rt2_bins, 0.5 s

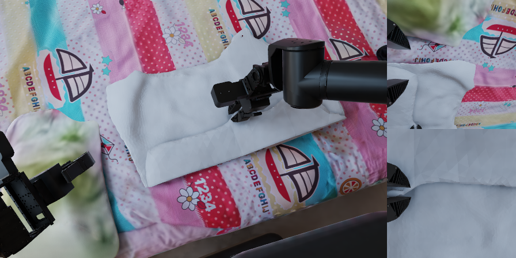R 433 -168 30, 1 25 -97, 100 -1 1, 14. L 384 229 221, 46 -37 -81, 1 -91 42, 45. Camera 160 54 929, 29 -10 -95, -34 -94 0

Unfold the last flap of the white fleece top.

0 127 128 128 128 129 128 255 128 128 128 128 128 128 131
